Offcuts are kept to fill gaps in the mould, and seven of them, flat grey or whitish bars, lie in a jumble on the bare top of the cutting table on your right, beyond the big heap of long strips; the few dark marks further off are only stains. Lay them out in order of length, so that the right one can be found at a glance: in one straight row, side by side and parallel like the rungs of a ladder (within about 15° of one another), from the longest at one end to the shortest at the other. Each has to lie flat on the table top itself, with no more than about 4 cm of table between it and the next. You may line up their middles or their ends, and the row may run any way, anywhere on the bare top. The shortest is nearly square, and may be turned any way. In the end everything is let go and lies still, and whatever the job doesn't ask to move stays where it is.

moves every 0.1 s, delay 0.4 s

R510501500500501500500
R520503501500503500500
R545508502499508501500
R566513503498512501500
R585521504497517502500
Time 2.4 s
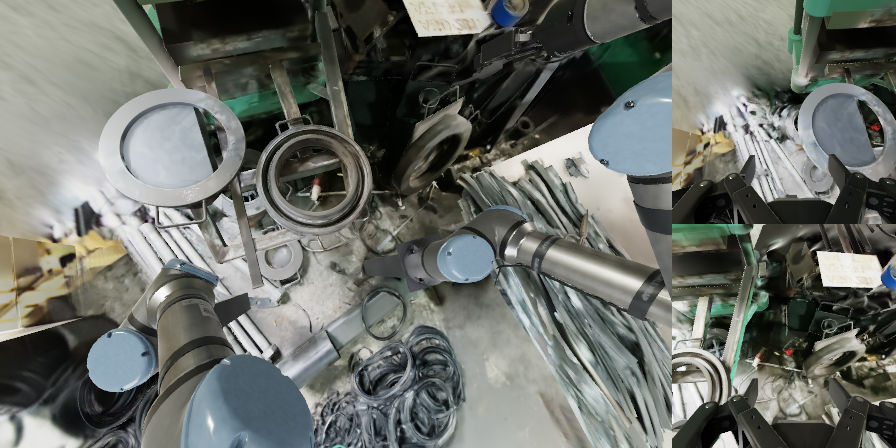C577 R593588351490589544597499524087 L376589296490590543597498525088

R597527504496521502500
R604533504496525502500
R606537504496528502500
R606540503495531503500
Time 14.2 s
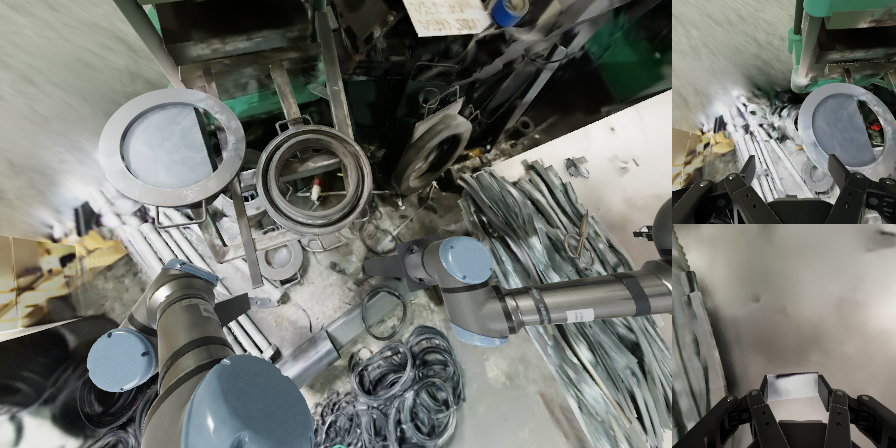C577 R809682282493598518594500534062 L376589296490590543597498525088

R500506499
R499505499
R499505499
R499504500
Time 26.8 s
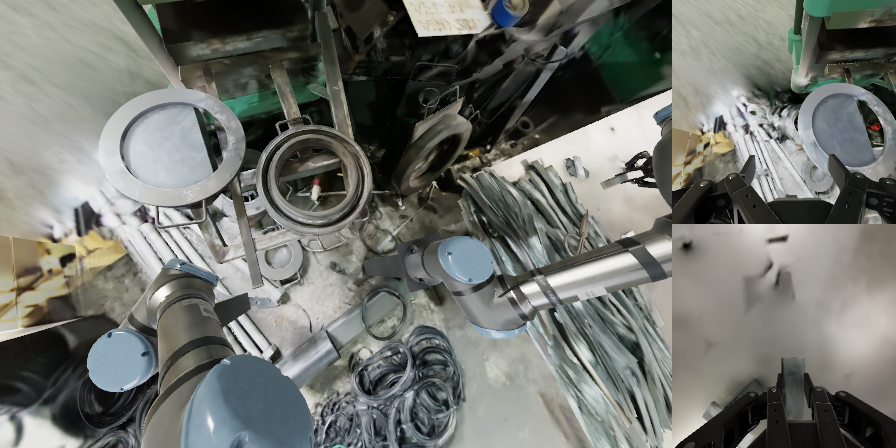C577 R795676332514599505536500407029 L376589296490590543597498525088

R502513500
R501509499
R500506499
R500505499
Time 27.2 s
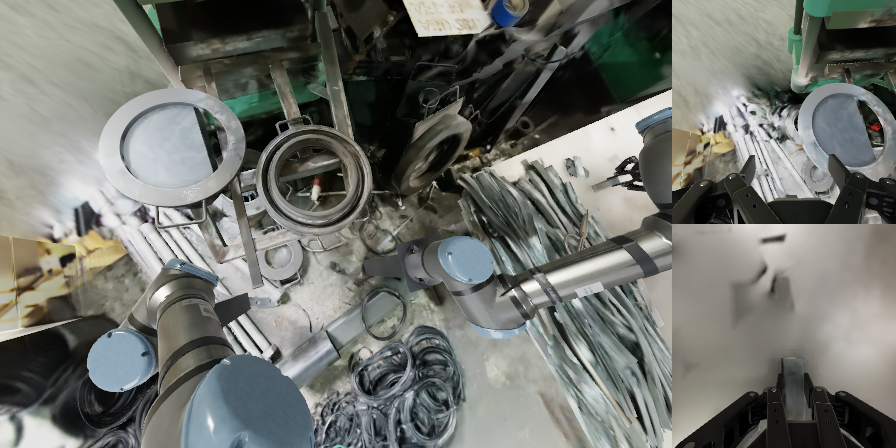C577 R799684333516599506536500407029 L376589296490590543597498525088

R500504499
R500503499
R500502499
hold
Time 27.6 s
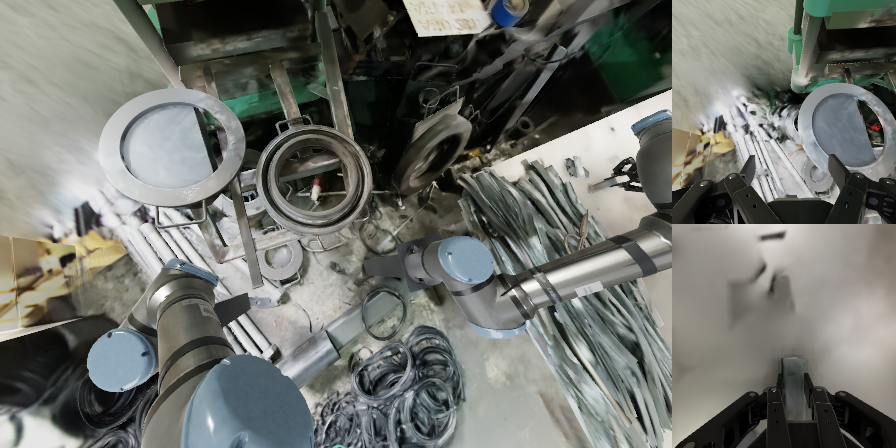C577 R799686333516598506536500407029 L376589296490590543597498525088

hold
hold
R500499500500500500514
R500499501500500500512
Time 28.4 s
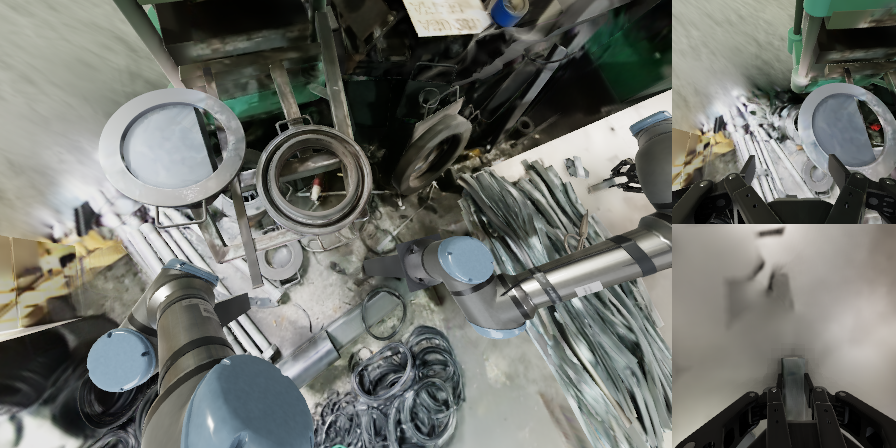C577 R799687333516599505536499407031 L376589296490590543597498525088

R469448513498479502500
R454451519496468504500
R443463523495457505500
R436473526494450506500
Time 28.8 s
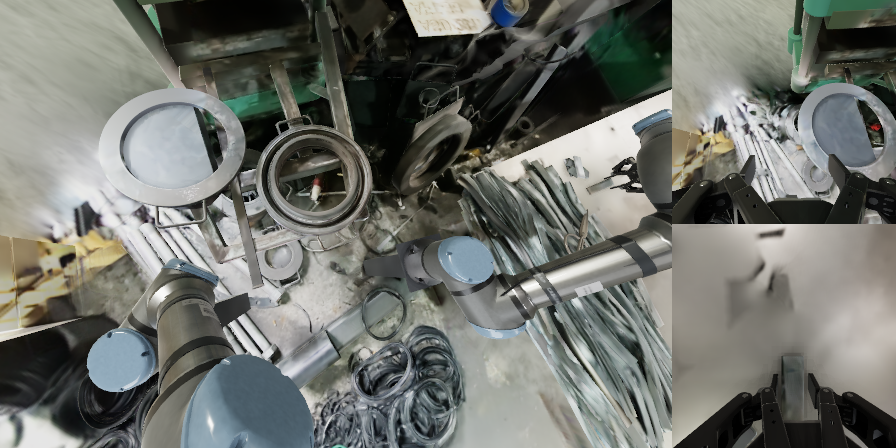C577 R798683333515599505538499407040 L376589296490590543597498525088

R432482527493447507500
R430488527493445507500
R432493526493449506500
R434496525494453506500
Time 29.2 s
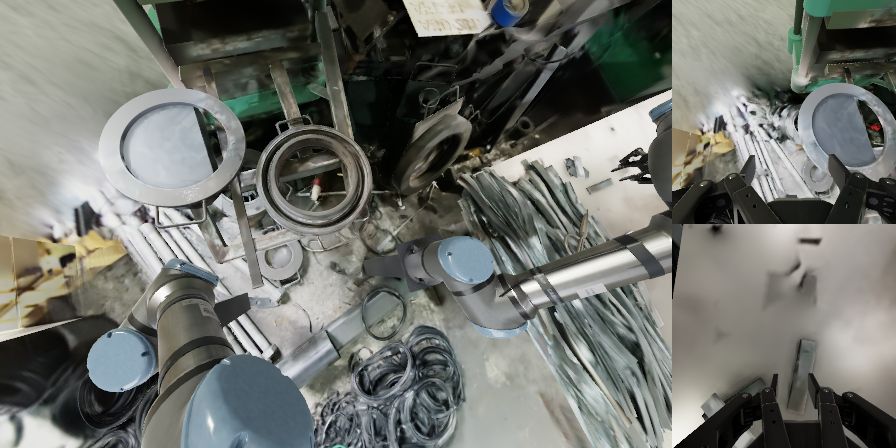C577 R786672338509599505566498425040 L376589296490590543597498525088

R444498521495464504500
R454499518497473503500
R469499512498483502500
R481498508499490501500
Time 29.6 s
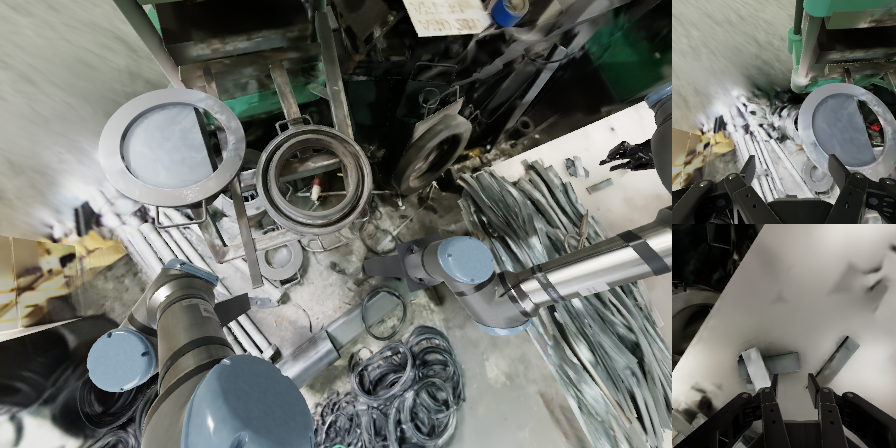C577 R771670344503600502590498456040 L376589296490590543597498525088

R490498504499495501500
R495498502
R497498501
R499498501
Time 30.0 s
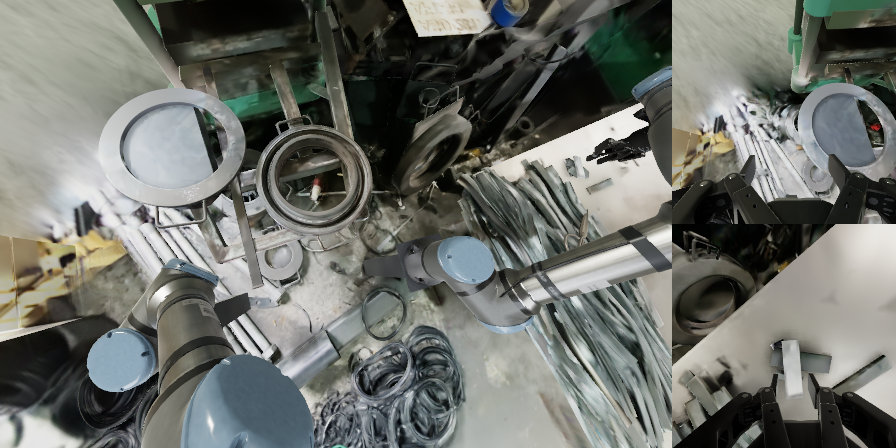C577 R761670348500600500597500476040 L376589296490590543597498525088

R500498501
hold
hold
hold
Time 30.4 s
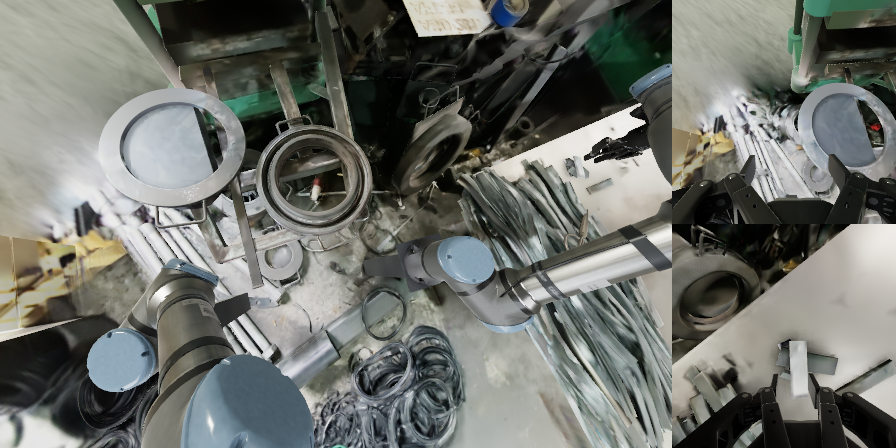C577 R760670348499600499598500478040 L376589296490590543597498525088

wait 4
R505508497497499501500
R510516495493498503500
R510527493490497505500
R508537492488496506500
R505536493490497505500
R502532494493498504500
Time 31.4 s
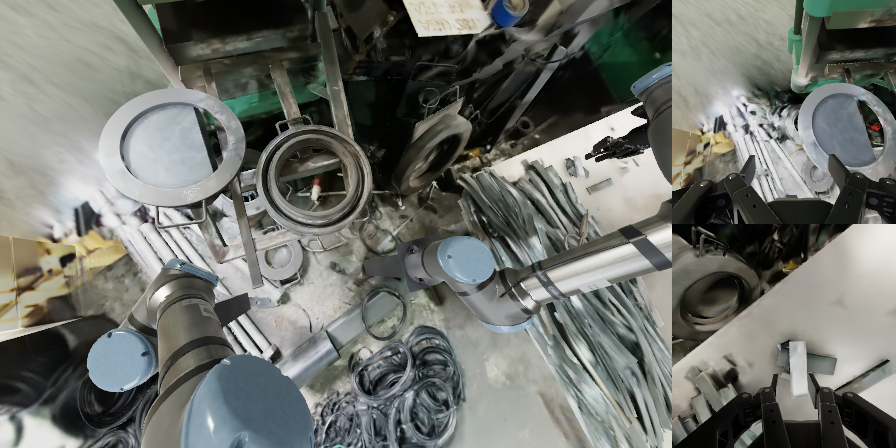C577 R761670348499600498598500478040 L376589296490590543597498525088

R500523497496499502500
R499515498
R499509499
R499506500
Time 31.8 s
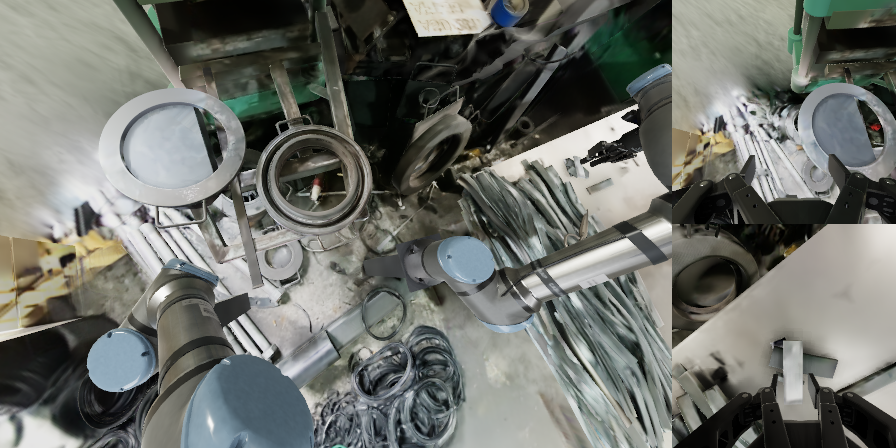C577 R763677346495599489598502480040 L376589296490590543597498525088

R499504500
R499504500
R499503500
R499502500
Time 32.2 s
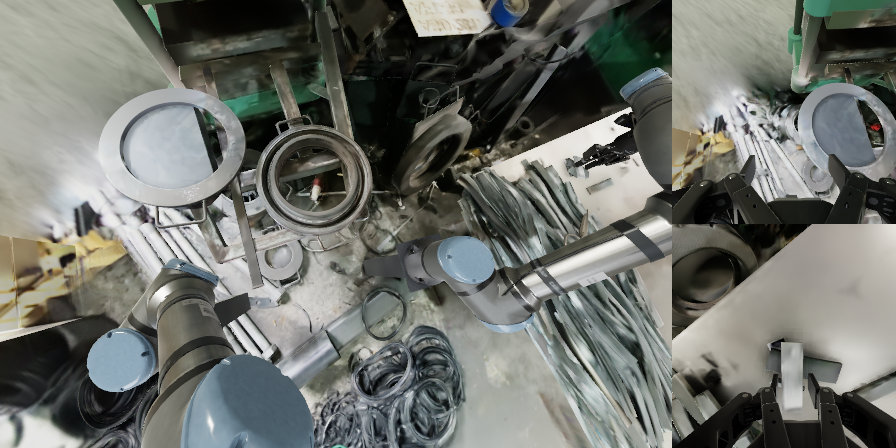C577 R763680346495599488598503480040 L376589296490590543597498525088

hold
hold
hold
hold
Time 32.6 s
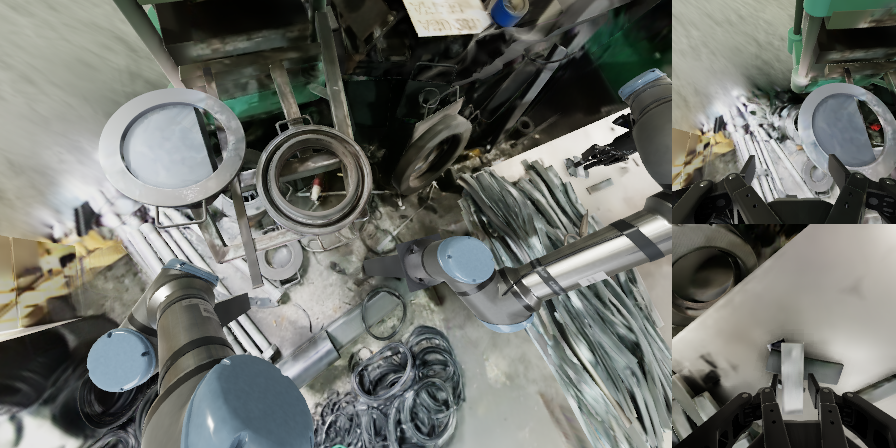C577 R763681346495599488598503480040 L376589296490590543597498525088

R500499500500500500460
R500499500500500500460
R500499500500500500460
hold
R500492500500500500473
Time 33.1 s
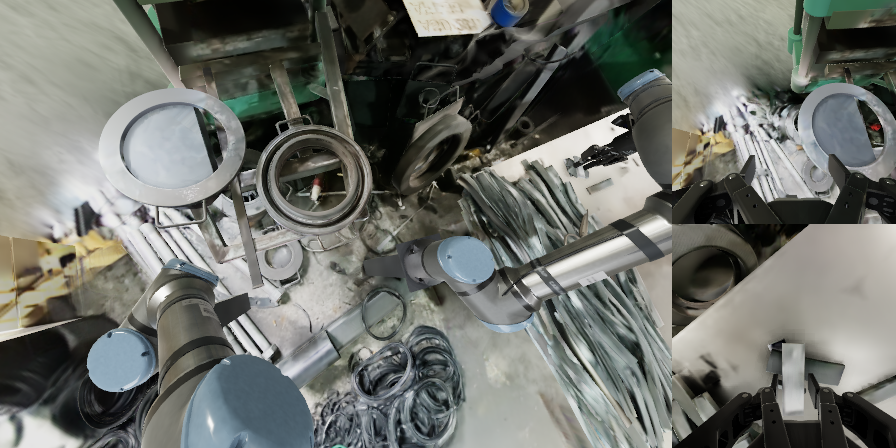C577 R763681346495599488598503480040 L376589296490590543597498525088

R500485500500500500473
R502473497501510499473
R503463495502521497490
R507462485503536496490
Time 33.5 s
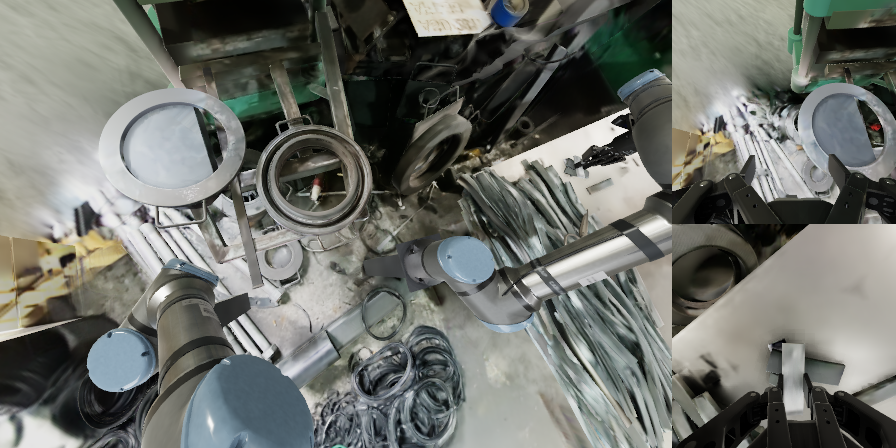C577 R762681346494599487598503480027 L376589296490590543597498525088

R510464475504549494490
R513472467505557493490
R514479460506563493490
R515486458505560493490
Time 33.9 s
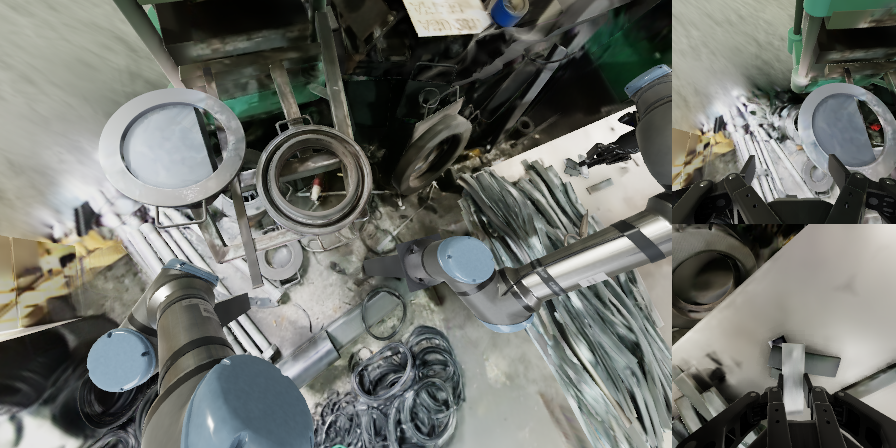C577 R763675345494599489596502471027 L376589296490590543597498525088

R515491458505556493490
R513494463504544495490
R511496469503534496490
R508497478502522497490
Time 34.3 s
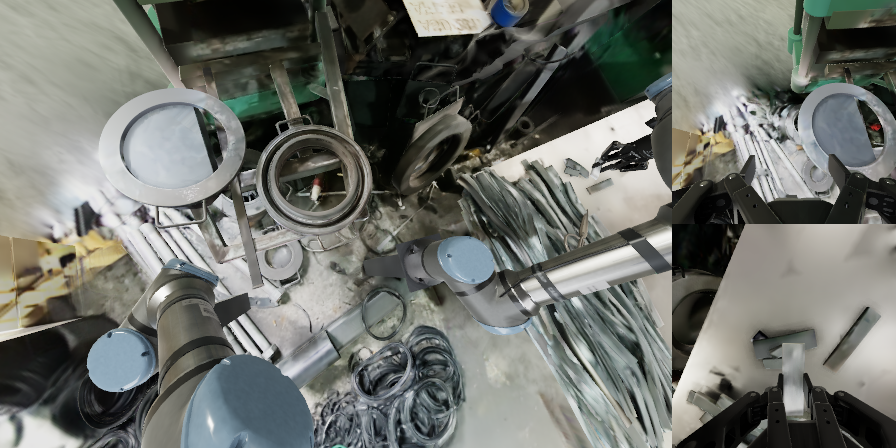C577 R766669337496600495571499430027 L376589296490590543597498525088

R505498486502513498490
R503498492501507499490
R501498496501504499490
R501498498
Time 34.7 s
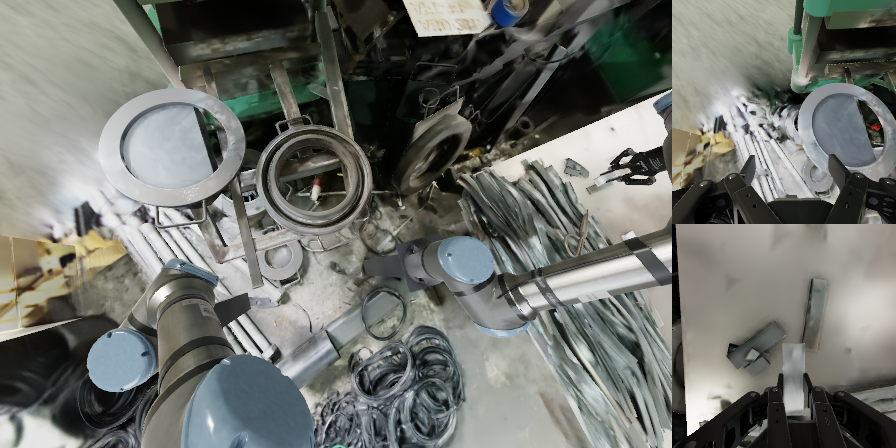C577 R769668328499600498542499409027 L376589296490590543597498525088

R500498499
hold
hold
hold
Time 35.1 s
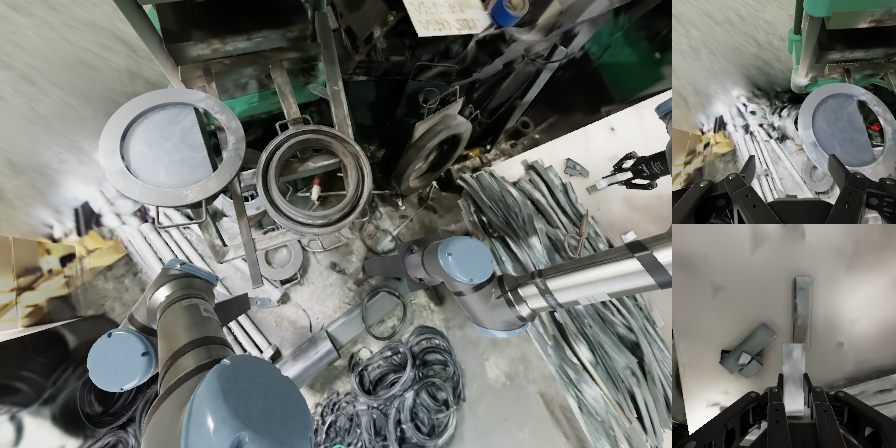C577 R769668327500600499537499407027 L376589296490590543597498525088

hold
hold
hold
R508501495
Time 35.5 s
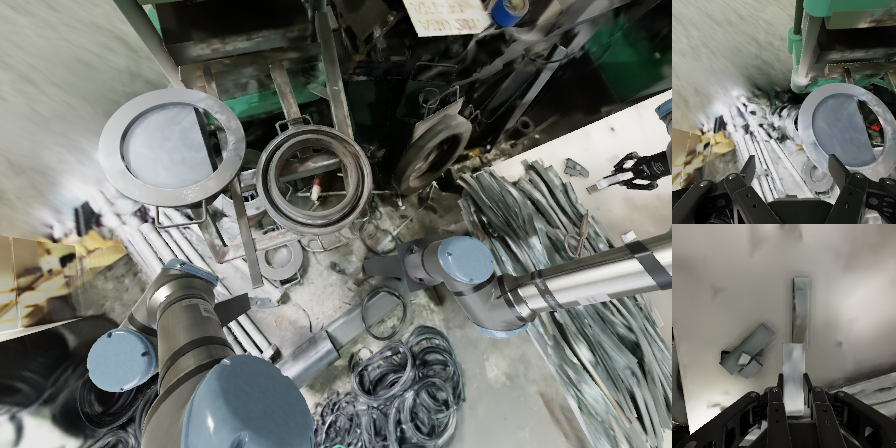C577 R769667326500600500536500407027 L376589296490590543597498525088

R516501489
R535504476
R551508463
R566514453
R576520445
R574532446
R569542449
R551547462
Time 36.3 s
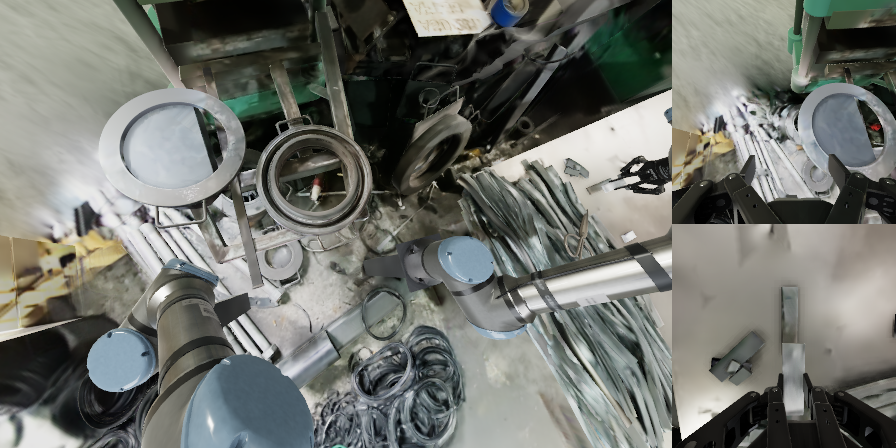C577 R778668320501600500536500407027 L376589296490590543597498525088

R535549473
R520541484
R511533491
R506523496
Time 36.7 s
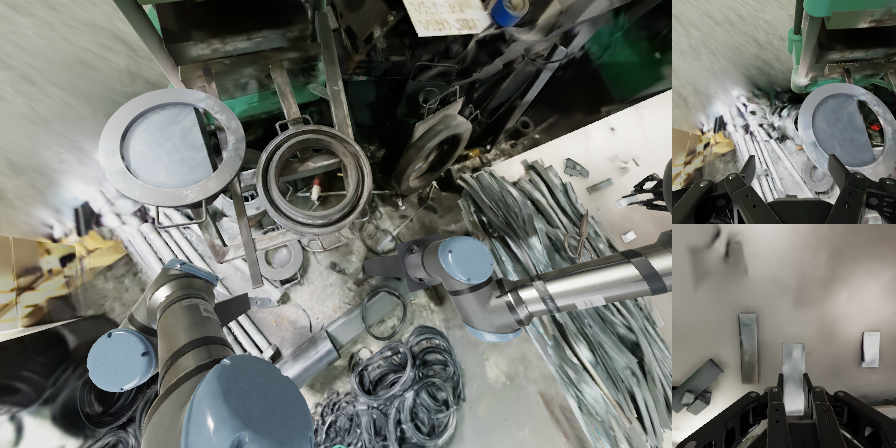C577 R797677307500600500536500407027 L376589296490590543597498525088

R503515498
R501509499
R501506499
R500504499
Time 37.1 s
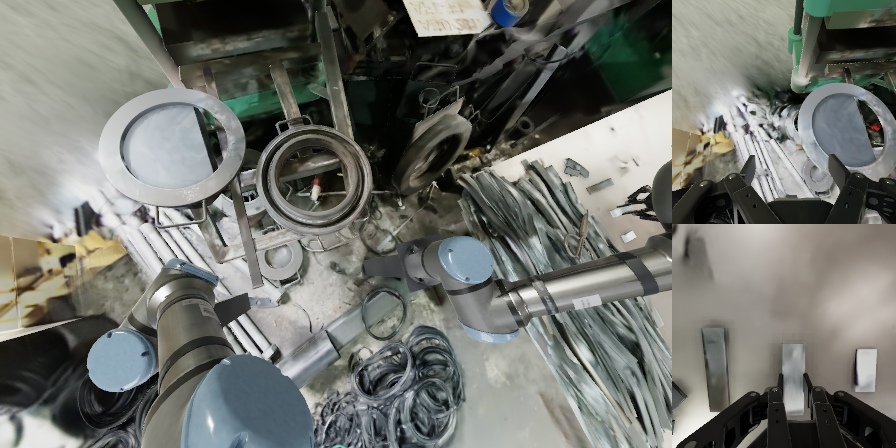C577 R800684304500600500536500407027 L376589296490590543597498525088

R500504499
R500503500
R500502500
hold
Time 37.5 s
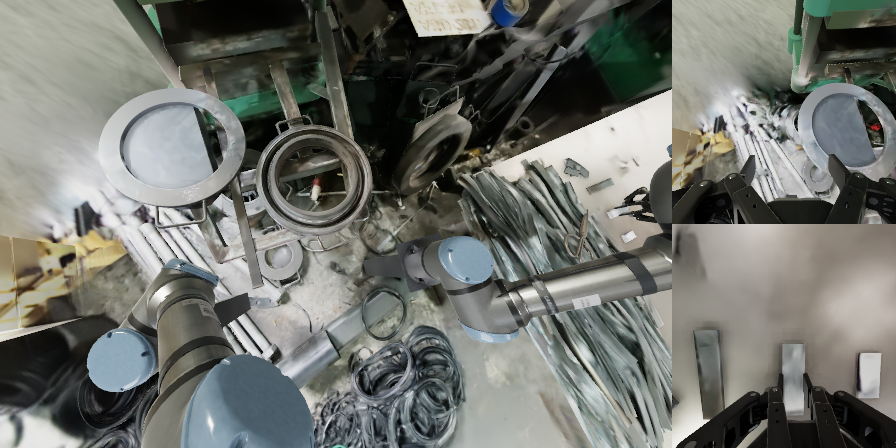C577 R801686304500600500536500407027 L376589296490590543597498525088

hold
hold
hold
R500499500500500499514
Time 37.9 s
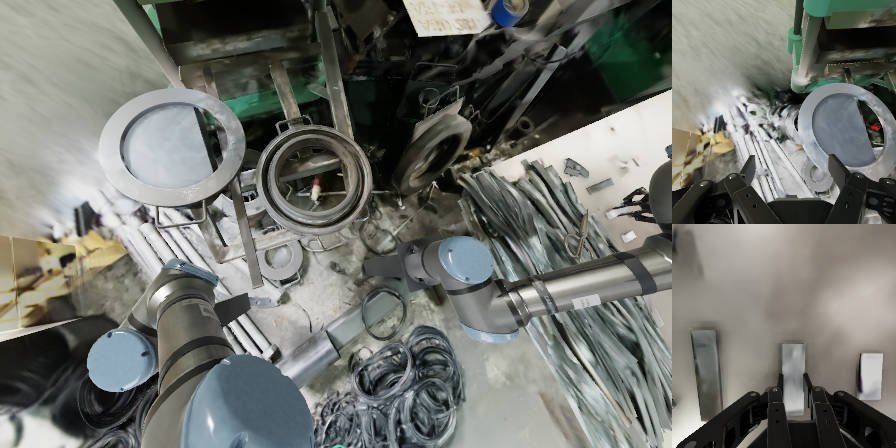C577 R801687304500600500536500407027 L376589296490590543597498525088

R500499500500500499512
R500493500500500499512
R500485500500500499512
R494468507501497500507
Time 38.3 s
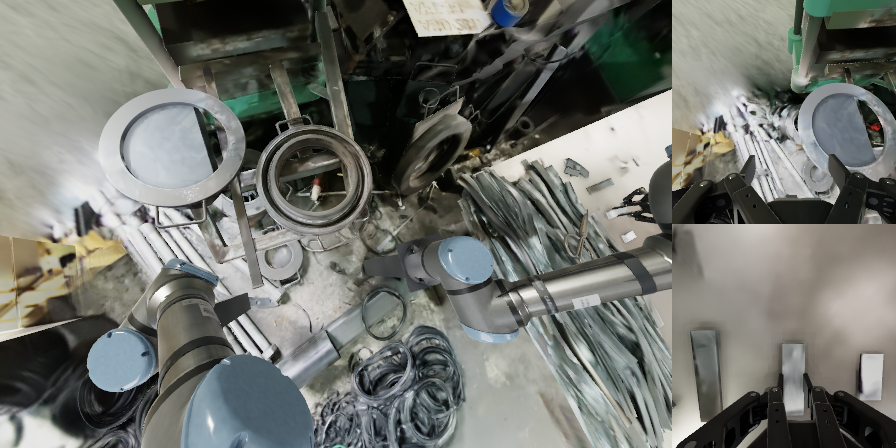C577 R801687304500600500536500407027 L376589296490590543597498525088

R488454513501494500500
R476451529502484501500
R464453542502474502500
R455464552502465503500
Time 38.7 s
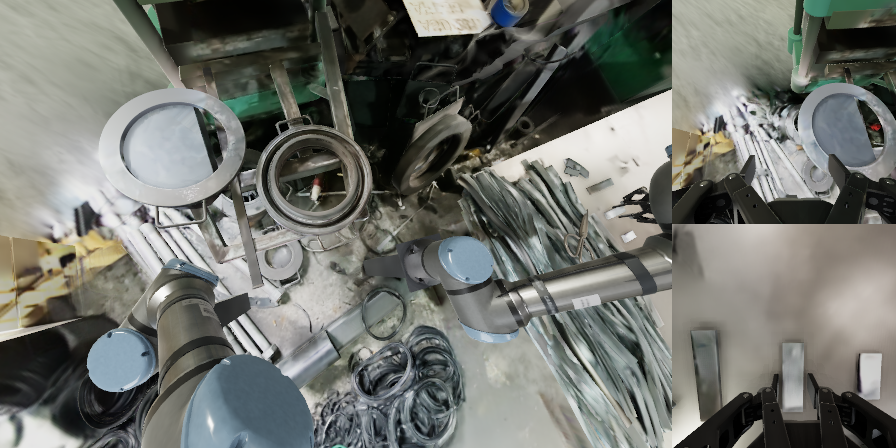C577 R801685304501600499536499407038 L376589296490590543597498525088

R449473558503458504500
R446482560503454504500
R445488561503451504500
R444492562503451504500
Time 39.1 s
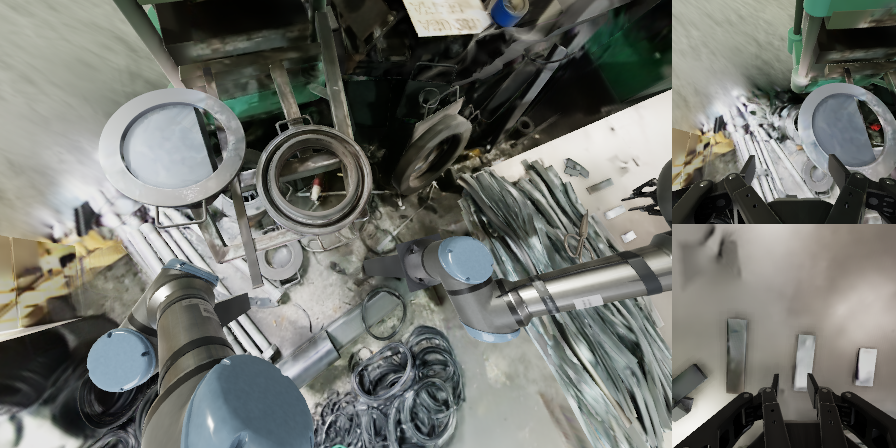C577 R795674311500600501550501413038 L376589296490590543597498525088

R443495563503451504500
R446497561503456504500
R448499558503461504500
R457499548502470503500
